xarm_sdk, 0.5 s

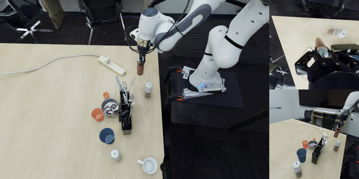R 425 9 227, 9 1 -100, -13 99 0, 41. Camera 390 642 982, 6 -49 -87, -99 -12 0
arm.set_servo_cartesian([424.5, 8.9, 227.5, 179.9, 4.9, -172.5])
arm.set_gripper_position(401)

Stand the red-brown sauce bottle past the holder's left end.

arm.set_servo_cartesian([389.8, 114.6, 321.0, 180.0, 4.9, -168.0])
arm.set_gripper_position(241)
